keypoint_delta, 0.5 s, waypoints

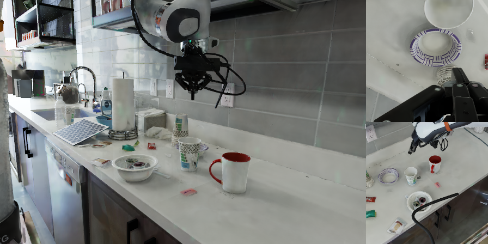R 38 84 881, 3 90 44, -100 2 4, 0. Camera 366, 1 20 98, 100 -3 0

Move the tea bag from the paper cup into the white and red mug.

R499501495501504494492503495
